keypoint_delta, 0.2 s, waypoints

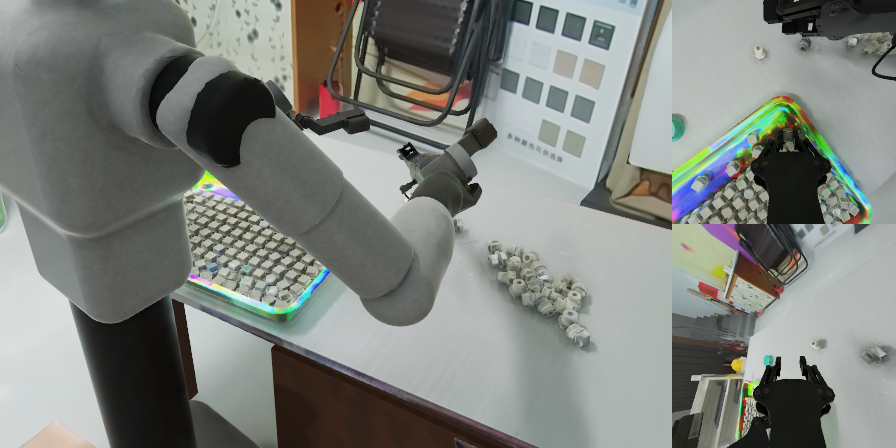R 142 646 1155, -10 44 89, 58 75 -31, 34. L 9 704 1083, 49 86 15, 40 -6 -92, 17. Camera 777, 0 56 83, 100 0 0

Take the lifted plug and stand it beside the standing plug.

R502504486498482506495495506 L494479517515488494526492466
